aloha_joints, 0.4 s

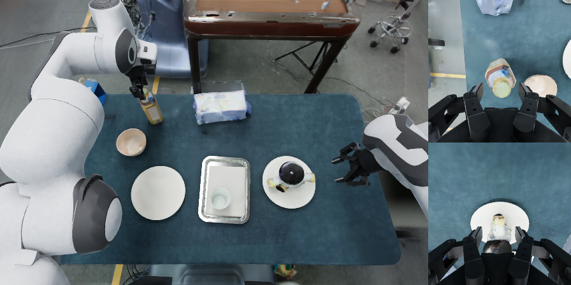R joints -15 11 -12 -124 23 123 2, 482 -430 167, -1 34 -94, -100 -1 1, 54. L joints -5 41 7 -69 -5 109 44, 744 256 217, -2 0 -100, -100 -6 2, 58. Camera 247 -24 905, 40 2 -92, 4 -100 0
[-0.079, 0.721, 0.125, -1.197, -0.082, 1.899, 0.772, 0.68, -0.267, 0.185, -0.207, -2.170, 0.409, 2.139, 0.038, 0.63]

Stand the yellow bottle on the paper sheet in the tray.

[-0.080, 0.718, 0.125, -1.249, -0.084, 1.958, 0.773, 0.21, -0.267, 0.185, -0.207, -2.170, 0.409, 2.139, 0.038, 0.64]
